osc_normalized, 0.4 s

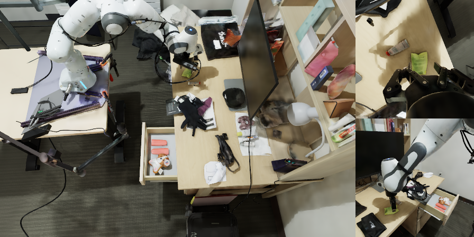R 651 62 40, -2 0 -100, -82 57 2, 77. Camera 475 -904 1275, 6 44 -90, 99 -10 1

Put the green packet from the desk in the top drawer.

[0.000, 0.003, -0.067, 0.000, 0.000, 0.000, -0.78]
